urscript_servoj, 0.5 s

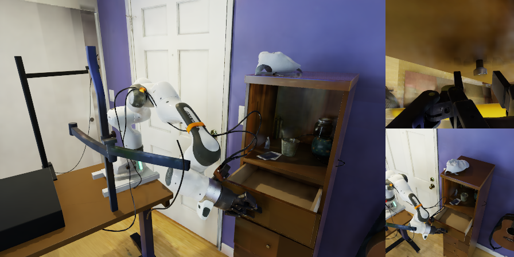R joints -88 48 -6 -84 89 129 -6, 811 113 -455, 49 73 -48, 58 13 80, 36. Camera 1202 -466 77, -75 58 -31, 61 79 0
servoj([-1.5381, 0.8303, -0.0966, -1.4601, 1.5495, 2.2489, -0.1047])
rq_move(149)

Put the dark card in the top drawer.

servoj([-1.5392, 0.8312, -0.1011, -1.4519, 1.5380, 2.2378, -0.1095])
rq_move(152)
